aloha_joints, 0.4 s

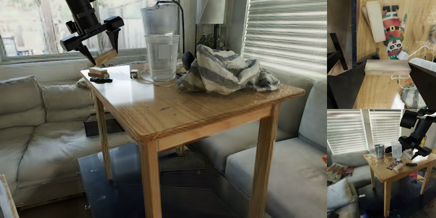R joints 26 116 93 -50 10 -59, 420 174 82, 34 -3 -94, 93 -10 34, 71. Camera 108 -440 182, 62 68 -39, 74 -68 -1
[0.462, 2.018, 1.623, -0.873, 0.178, -1.034, 0.83]

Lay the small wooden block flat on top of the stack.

[0.455, 1.906, 1.402, -0.589, 0.082, -0.851, 0.36]
